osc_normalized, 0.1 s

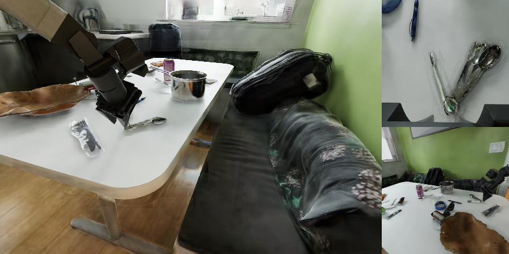R 427 -41 37, 48 37 -79, 37 -91 -20, 36. Camera 190 -508 299, 68 55 -48, 65 -76 4

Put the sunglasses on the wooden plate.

[0.023, 0.054, 0.036, -0.019, -0.054, 0.104, -0.21]
